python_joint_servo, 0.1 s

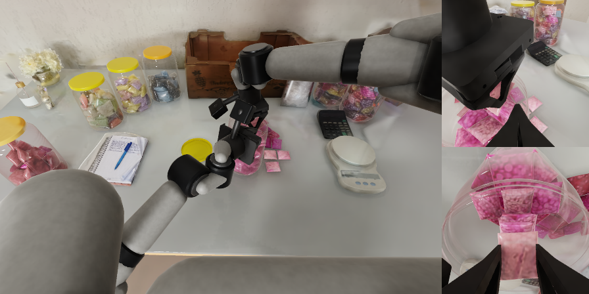R joints -76 13 -77 -78 -11 43 -79, 553 -29 177, 4 -19 -98, 97 24 -1, 33. L joints 7 34 -30 -142 18 33 3, 492 -26 200, 76 -61 -23, -63 -78 0, 0. Torso joints 560. Base. Camera 65 60 586, 69 0 -72, 1 -100 0
right.servo_j([-1.323, 0.234, -1.350, -1.356, -0.183, 0.755, -1.370])
right.gripper.move(0.033)
left.servo_j([0.130, 0.590, -0.525, -2.473, 0.316, 0.578, 0.059])
left.gripper.move(0.000)
torso.move(0.560)
base.move(0.000, 0.000, 0.000)

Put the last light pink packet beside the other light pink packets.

right.servo_j([-1.401, 0.255, -1.326, -1.384, -0.161, 0.755, -1.431])
right.gripper.move(0.030)
left.servo_j([0.138, 0.596, -0.526, -2.466, 0.320, 0.588, 0.060])
